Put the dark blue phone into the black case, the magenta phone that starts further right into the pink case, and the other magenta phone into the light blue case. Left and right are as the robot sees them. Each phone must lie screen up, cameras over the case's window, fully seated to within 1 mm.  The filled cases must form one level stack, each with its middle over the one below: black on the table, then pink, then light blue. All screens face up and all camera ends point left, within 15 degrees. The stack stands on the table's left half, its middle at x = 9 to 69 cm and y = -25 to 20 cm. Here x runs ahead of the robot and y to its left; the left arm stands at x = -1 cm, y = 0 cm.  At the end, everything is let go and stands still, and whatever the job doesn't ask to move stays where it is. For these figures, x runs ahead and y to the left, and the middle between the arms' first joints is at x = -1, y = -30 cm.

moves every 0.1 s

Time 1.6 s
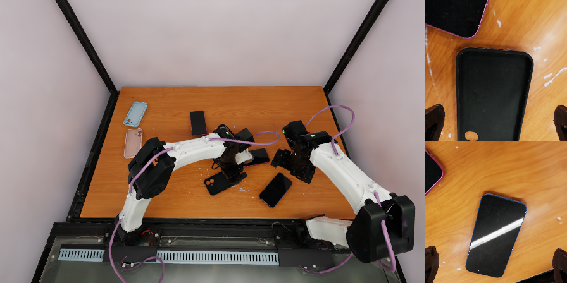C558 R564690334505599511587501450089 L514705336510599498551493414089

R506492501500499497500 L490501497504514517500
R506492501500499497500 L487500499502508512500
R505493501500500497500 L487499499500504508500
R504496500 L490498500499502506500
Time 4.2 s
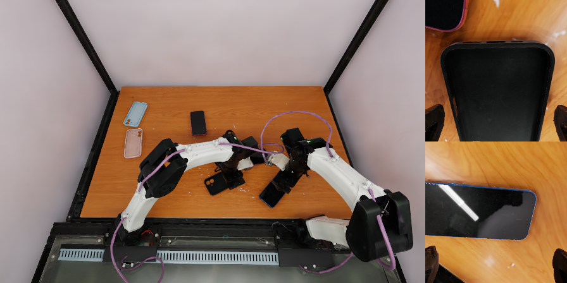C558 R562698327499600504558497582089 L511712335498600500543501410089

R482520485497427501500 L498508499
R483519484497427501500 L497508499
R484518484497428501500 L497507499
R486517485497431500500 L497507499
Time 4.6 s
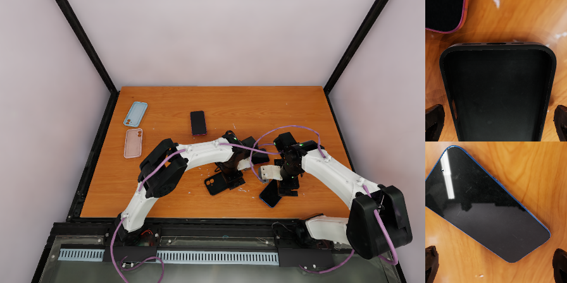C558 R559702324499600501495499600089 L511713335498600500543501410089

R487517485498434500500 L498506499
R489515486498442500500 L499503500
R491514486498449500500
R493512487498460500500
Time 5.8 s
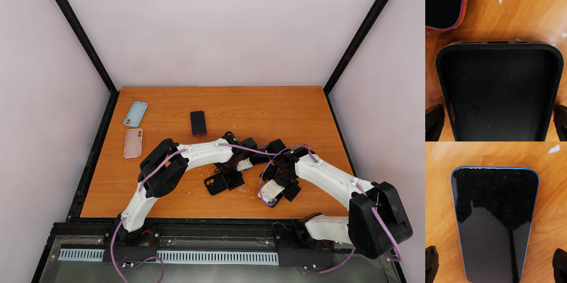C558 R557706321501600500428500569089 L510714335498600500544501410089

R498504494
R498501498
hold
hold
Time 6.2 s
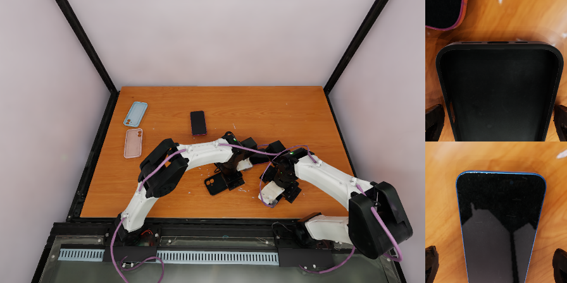C558 R557707320501600499427501569089 L510714335498600500544501410089

hold
hold
L500500499500499500475
L500500499500499500475
L500500499500499500484
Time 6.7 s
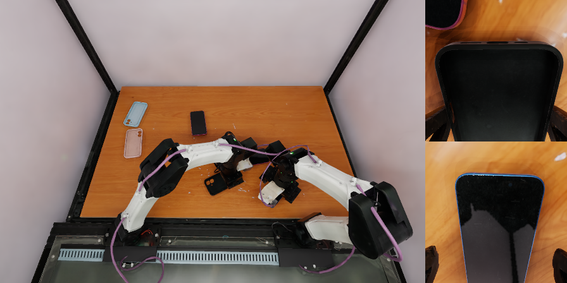C558 R556707320500600499427501569089 L510714335498600500544501410075

L500500499500500500490
L500500499500500500490
L500500500500500500490
L500495500
L500491499
L500482500
L501474500
L494464502501504499490
L489456506501508498490
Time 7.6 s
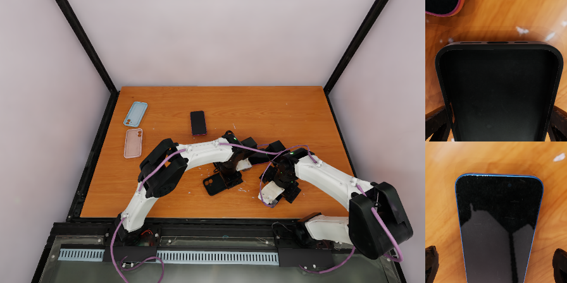C558 R556707320500600499427500569089 L508712335495600498544501410075

L473457512502519496490
L458460517502528496490
L450472516502533496490
L449483514501536497490
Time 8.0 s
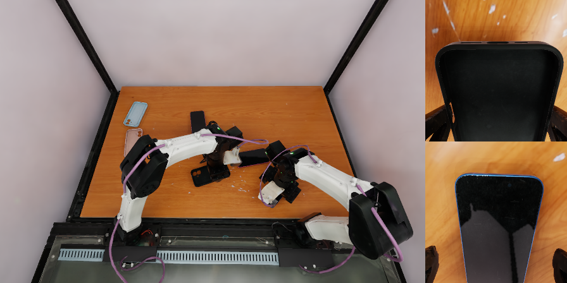C558 R556707320500600499427500569089 L495704339496600498528499404075

L461495512502534497490
L471501511502532497490
L487504510503524495490
L498506509504518495490
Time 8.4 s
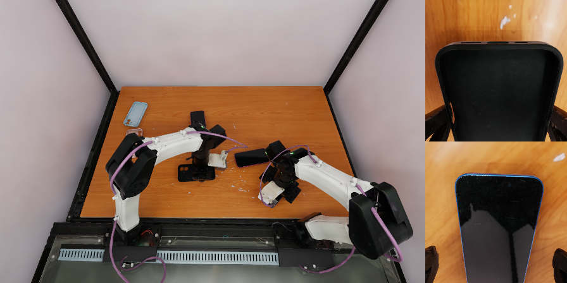C558 R556707320500600499427500569089 L482707340494600496505496400075

L506504508504512494490
L508502508504508495490
L508501507504505495490
L507503506503504496490
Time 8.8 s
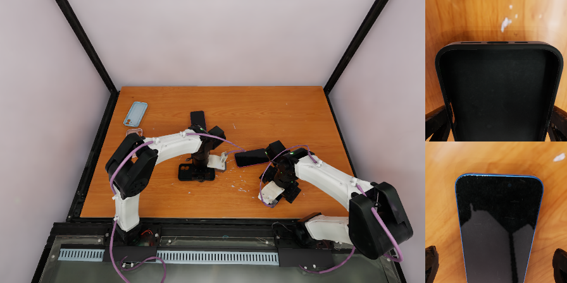C558 R556707320500600499427500569089 L483710341496600498499498400075

L505505504503503497490
L505505505502503497490
L505506504502503497490
L505506504502503497490
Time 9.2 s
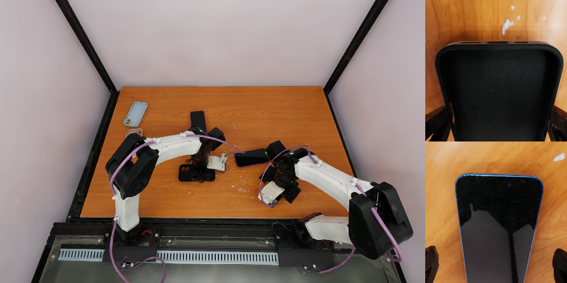C558 R556707320500600499427500569089 L483711341497600499499499400075

L505506504501503498490
L505505504501503498490
L505503504501503498490
L504503504501503499490
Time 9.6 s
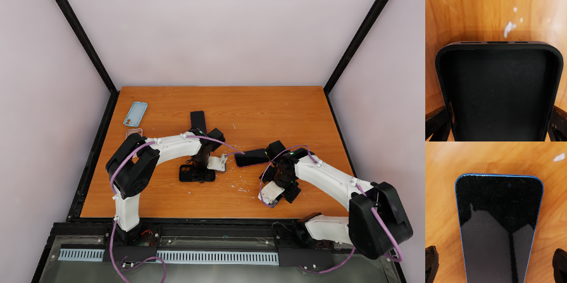C558 R556707320500600499427500569089 L483712341498600500499500400075

L503502503501503499490
L503502502500503499490
L503502502500503499490
L503502502500503499490
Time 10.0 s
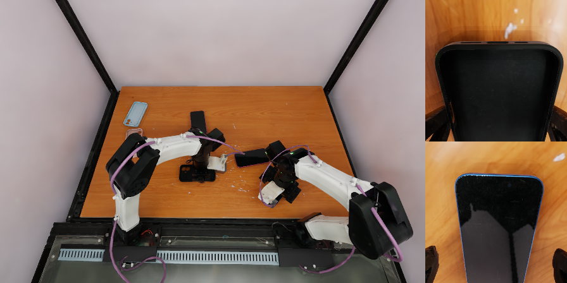C558 R556707320500600499427500569089 L483713341498600500498500400075

L503502502
L503501502
L502500501
L502499501
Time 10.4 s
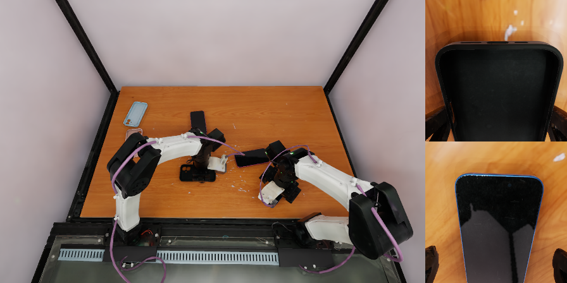C558 R556707320500600499427500569089 L484713341498600500496500400075

L501498501
L501498501
hold
L501498501
L501498501
hold
L501499500
L501499500
L501499500
hold
L502499500
L501499500
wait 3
R498506499 L501499500500500500515
R496511497 L501499500500500500515
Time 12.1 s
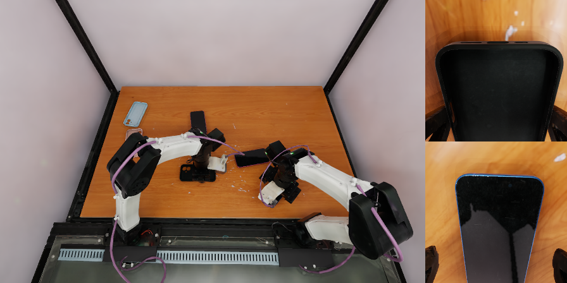C558 R556707319500600499427501569089 L484713342498600500496500400082

R496514498 L501499500500500500512
R495514500
R495512503 L499496499
R496511503 L499491499
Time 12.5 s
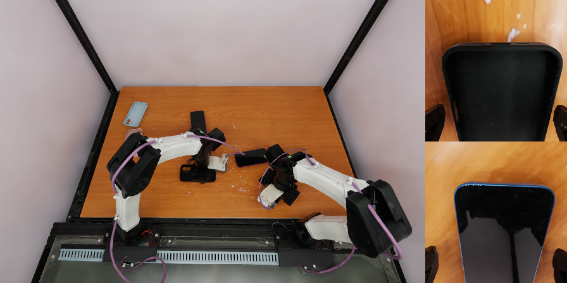C558 R556711318500600499427501569089 L484713342499600501496501400088

R496509503 L500483499
R497509502 L499476499
R497508502 L486470501500499500500
R497508501 L473465505
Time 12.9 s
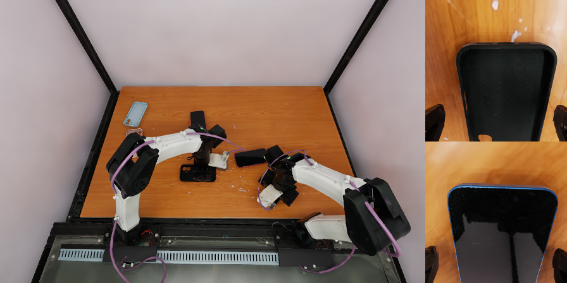C558 R556712319500600499427500569089 L484708343499600501497500400088

R497506502 L446469512500496500484
R497505501 L427476519500496500484
R497504501 L411489520499496501475
R498503500 L405499517497498503485
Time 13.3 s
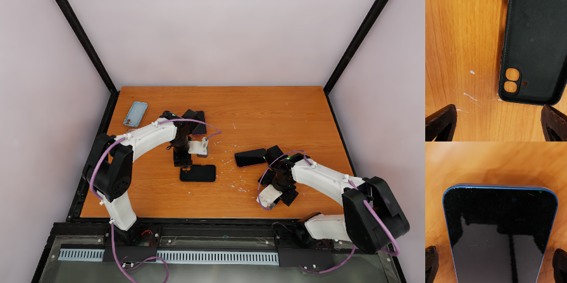C558 R556713319499600500427500569089 L463701352501600503508502400064

R498503500 L407502516497500502476
R498503500 L410502517498502502485
R498503500 L414503515498503501480
R499502500 L419504514499504501489
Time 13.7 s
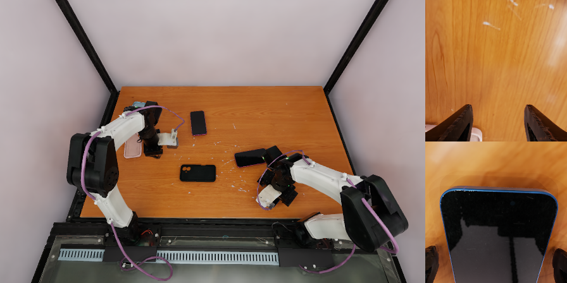C558 R555714319500600499427500569089 L434701360500600501516501401038

L432508513499505501490
L443512514499505500500
L459516512498505500500
L470516510498505500500
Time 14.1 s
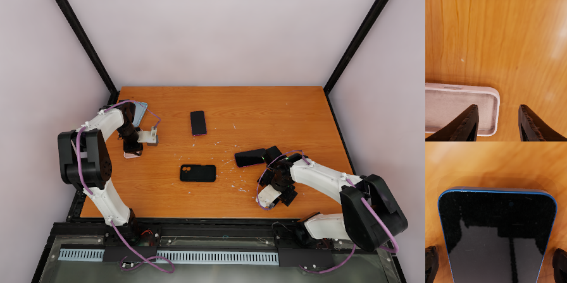C558 R555714319500600499427500569089 L415704364500600499518499402032

L484511507500505500500
L494506505501505500500
L498503503501504500500
L499503501
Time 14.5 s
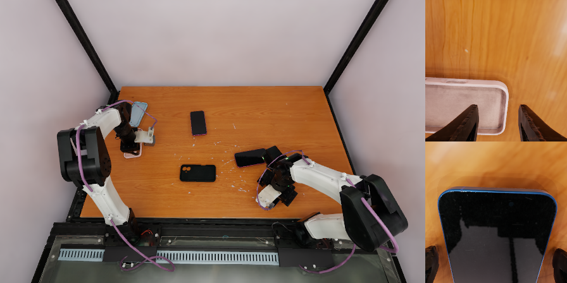C558 R555714319500600499427500569089 L413705365500600500515500401032

L500502501
L500503500
L500502500
L500503500
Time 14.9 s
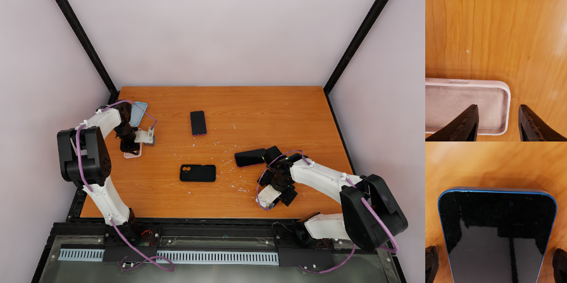C558 R555714319500600499427500569089 L413705365500600500514500401032

L500502499
L500502498
L500502498
L500502498
L500502498
L500501498
L500501498
L500501498
L500501498
L500501498
L500501498
hold
L500501498
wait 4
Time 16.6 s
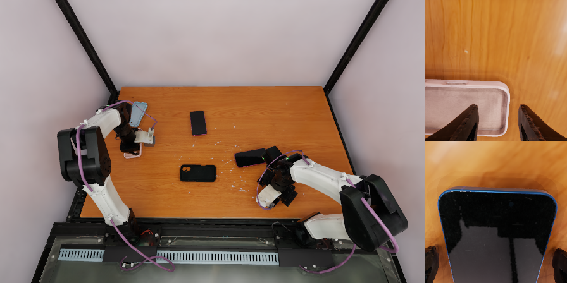C558 R555714319500600499427500569089 L412706365500600500513500401032

R500500500500500500471
R500500500500500500471
R500500500500500500481
R500500500500500500489
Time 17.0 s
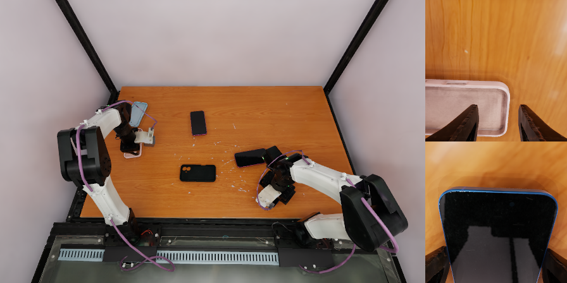C558 R555714319500600499427500569071 L412706365500600500513500401032

R500500500500500500489
R500500500500500500489
R500495500
R500491500
R500483500
R500474501
R487465508502504500490
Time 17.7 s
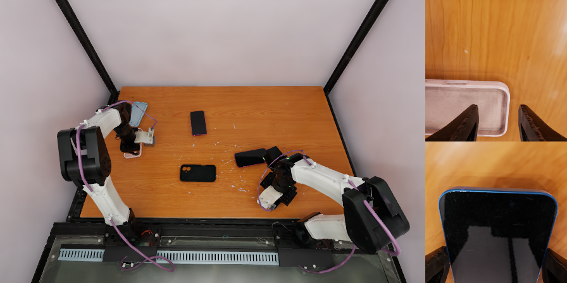C558 R556712317501600497427503569071 L412706365500600500513500401032

R475459515503507501490
R451465522502516501490
R436474525501524500490
R423485527499531499490
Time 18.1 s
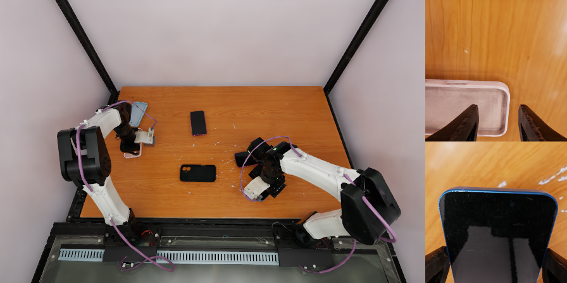C558 R541703323500600498433502574071 L412706365500600500513500401032

R417490530500536499490
R414489533502540500490
R413489534502541500490
R416489532502540500490
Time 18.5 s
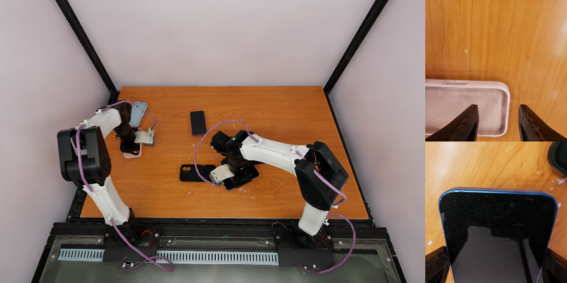C558 R513703333501600498458502591071 L412706365500600500513500401032

R421490529501538500490
R432492523501534500490
R440493519500531499490
R452497512499524499490
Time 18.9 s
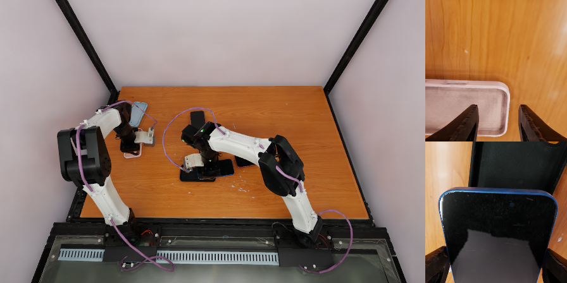C558 R490704341501600499486501599071 L412706365500600500513500401032

R459499509499519499490
R472502503499513499490
R480502500499508499490
R488498499500505500490
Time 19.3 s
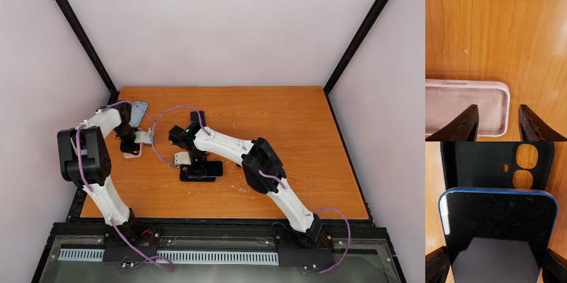C558 R481707342503600498497502600071 L412706365500600500513500401032

R492494500501503501490
R494491502501503502490
R494490503501502502490
R494490503501502502490
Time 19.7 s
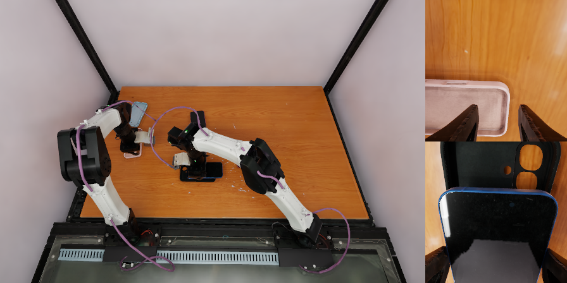C558 R481708342504600497499503600071 L412706365500600500513500401032

R494490503502501502490
R495493502
R497496501
R498497500
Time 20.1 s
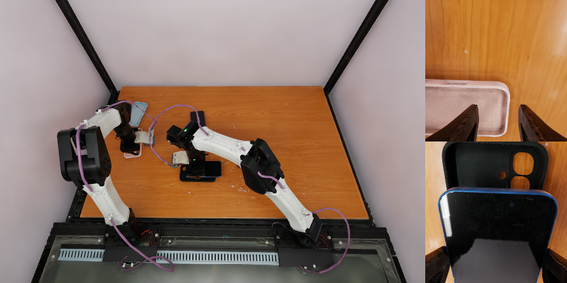C558 R479706342502600498500502600071 L412706365500600500513500401032

R498498500
hold
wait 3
R496501500499501500490
R492502499
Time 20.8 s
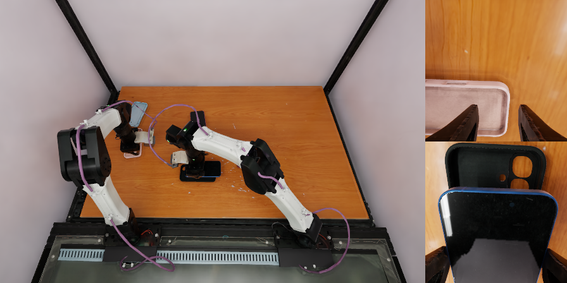C558 R479705343502600499500501600071 L412706365500600500513500401032

R487502499499502501490
R486504496
R489503495497502500490
R491502496497502500490
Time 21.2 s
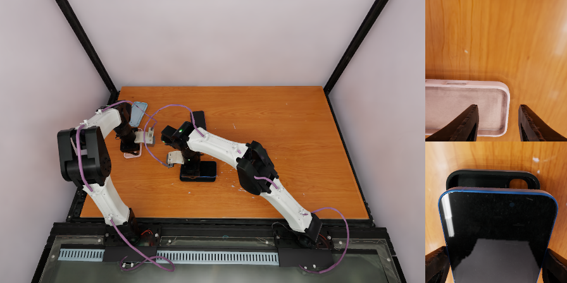C558 R474706343501600499501501600071 L412706365500600500513500401032

R496504497498502499490
R499507497
R501508496
R501510496
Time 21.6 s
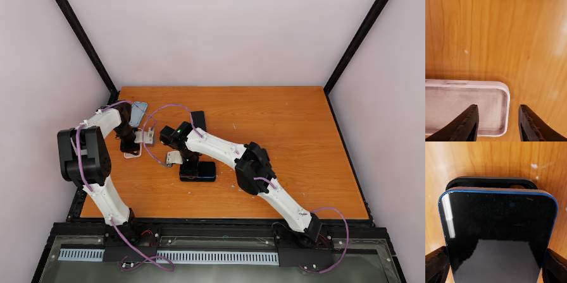C558 R473706343501600499502501600071 L412706365500600500513500401031

R501511497
R501513497
R501513498
R501513498
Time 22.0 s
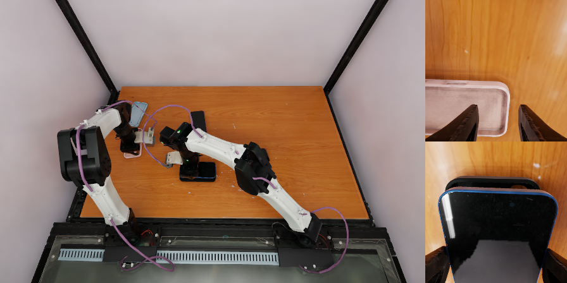C558 R473707342502600499503501600071 L412706365500600500513500401031

R501512498
R501512498
R501510498
R501510498
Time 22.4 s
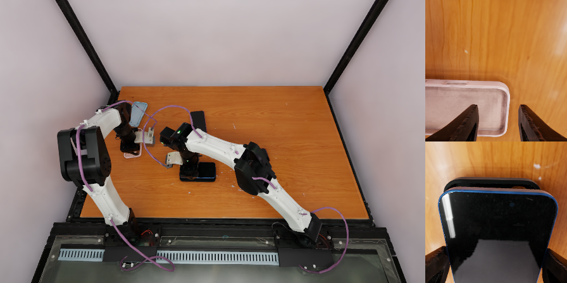C558 R473708342502600499503501600071 L412706365500600500513500401031

R501510498
R501508498
R500505498
R499502499
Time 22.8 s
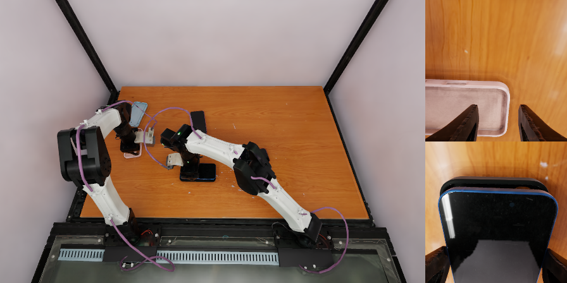C558 R474710342502600498503502600071 L412706365500600500513500401031

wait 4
R500500499
R499501499
R499501498
R499501499
hold
hold
hold
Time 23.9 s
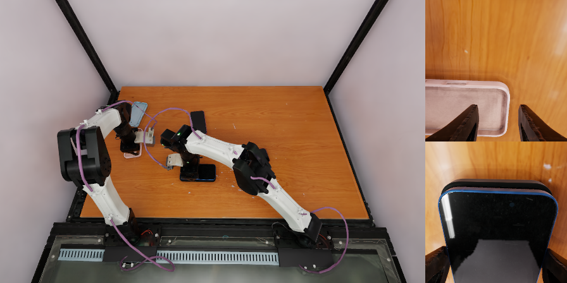C558 R473711341502600498503502600071 L412706365500600500513500401031

hold
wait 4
R500499500500500501514 L498502497500501500500
R500499500500500501512 L497503493499502500500
R500494500500500501510 L496504491500503500500
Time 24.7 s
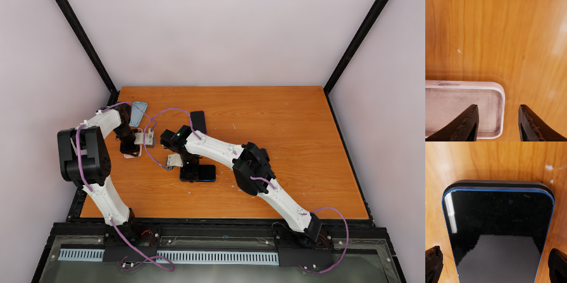C558 R473711341502600498503502600082 L412707363501600498514498401031

R501489500 L495502493501504500500
R506489499 L497500498502504501500
R510490500 L498496503503503501500
R515491499500500501460 L499495506504503501500
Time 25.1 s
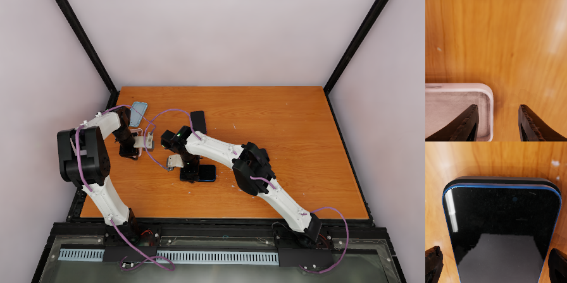C558 R474712341503600497503503600077 L411709361501600496512496401031

R517489500501500503460 L499495505504502501500
R513489501500500503469 L499496504504502501500
R508491503501500503469 L499496503503502501500
R506499504500500501469 L499497504503502501500
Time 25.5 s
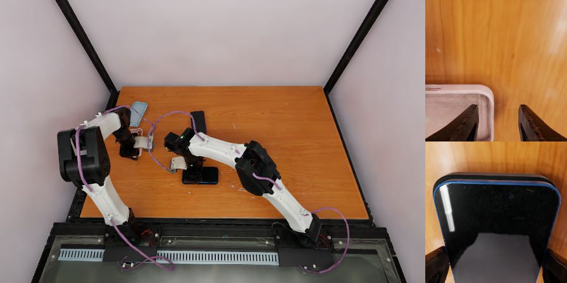C558 R477712339503600496502504600072 L411710361501600496512496401031

R508508503499500499490 L499498504503502501500
R512516501498500497490 L499500504503502501500
R516525498496500495490 L499502503503502501500
R519531496495500493490 L499502503502502501500
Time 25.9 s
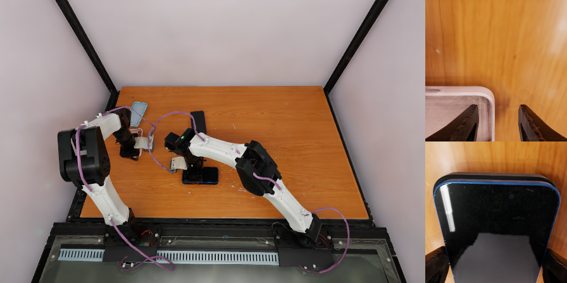C558 R477712339503600497502503600072 L411711361501600497512497401031

R521537495494500491490 L499502504502502501500
R524542494493500489490 L499500504
R527548492492500488490 L499500503
R528552491491500487490 L499500502
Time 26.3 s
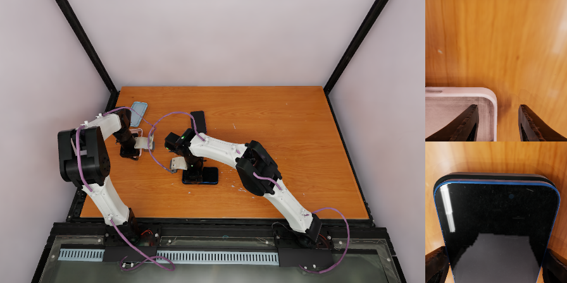C558 R477712339502600497502503600072 L411711362501600498512498401031

R530555489491500486490
R532558489490500485490
R533560488490500484490
R533560488490500484490
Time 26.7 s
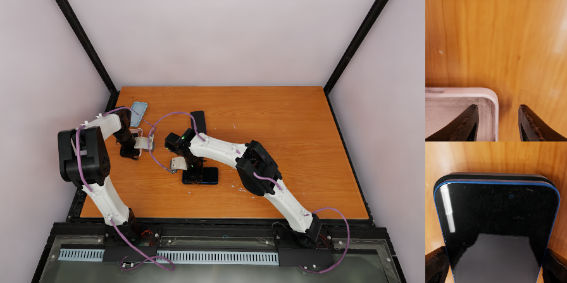C558 R477712339502600497502503600072 L411711362501600499511499401031

R533560488490500484490
R533559488490500484490
R533559488490500484490
R533559488490500484490
R533559488490500484490
R533559488490500484490
R533559488490500484490
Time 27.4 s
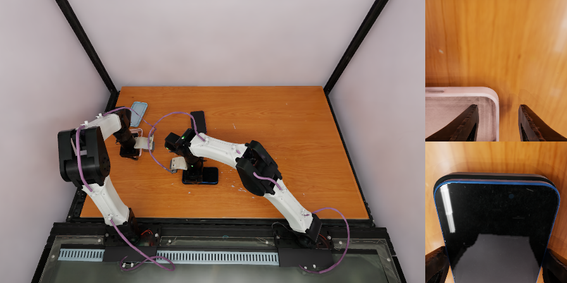C558 R477712339502600497502503600072 L411711362500600499510499401031

R523542490493500489490
R513525493495500493490
R506510497498500497490
R501495501500500501490
R500496502500500501514
R500497502500500501512
R501497502500500501511
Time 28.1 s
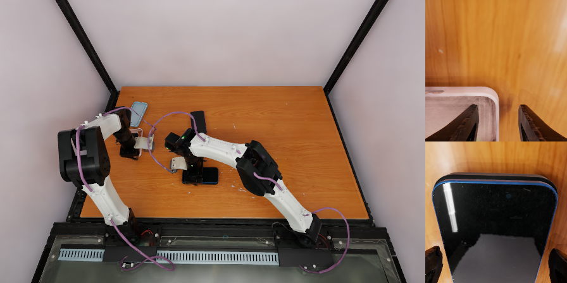C558 R477712339502600497502503600083 L411711362500600499510499401031

R501497503
R501497503
R501497503
R501496502
R501494502
R500489502
R500484502
R503483501
R507482501
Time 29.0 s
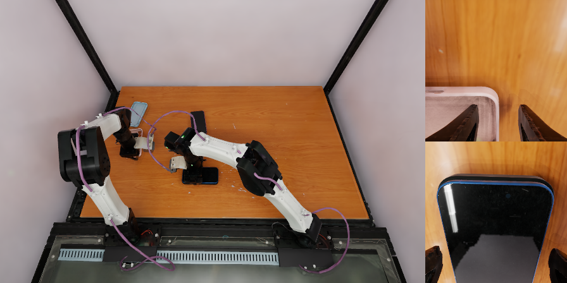C558 R477711339502600497502503600083 L411711362500600499510499401031

R511485500
R514486500
R512487500
R508489500
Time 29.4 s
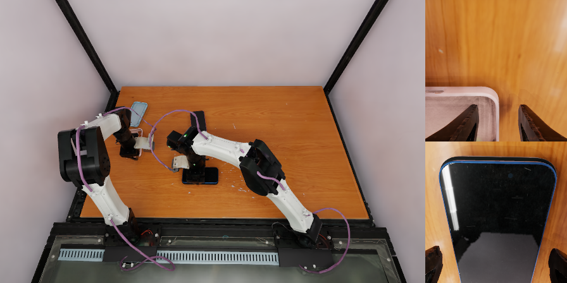C558 R480709339502600496502504600083 L411711362500600499510499401031

R504490501
R503492500
R503491501
R503491501
